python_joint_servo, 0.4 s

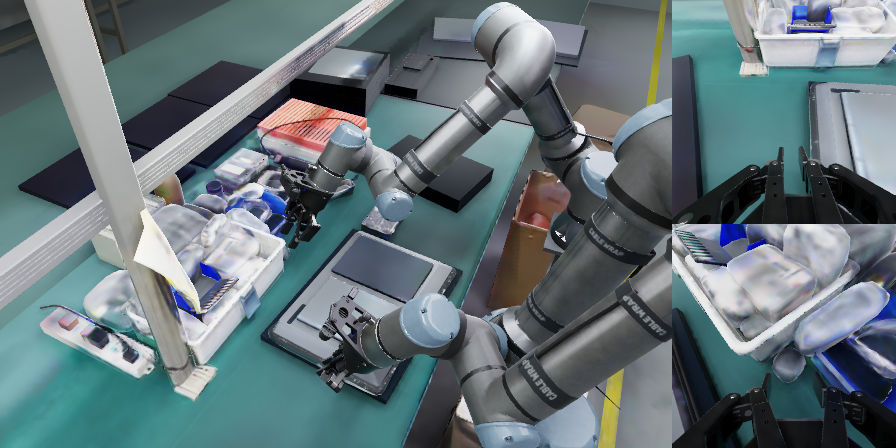R joints -52 -127 -99 -11 97 -10, 657 34 55, 35 42 -84, 77 -64 0, 55. L joints -54 -71 -162 -6 70 30, 384 349 94, 59 0 -81, 0 -100 0, 22. Camera 108 835 936, 35 -67 -66, -89 -45 -1
right.servo_j([-0.908, -2.223, -1.730, -0.198, 1.687, -0.182])
right.gripper.move(0.055)
left.servo_j([-0.941, -1.246, -2.833, -0.106, 1.219, 0.529])
left.gripper.move(0.022)

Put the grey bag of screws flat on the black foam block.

right.servo_j([-0.901, -2.299, -1.683, -0.168, 1.683, -0.178])
right.gripper.move(0.056)
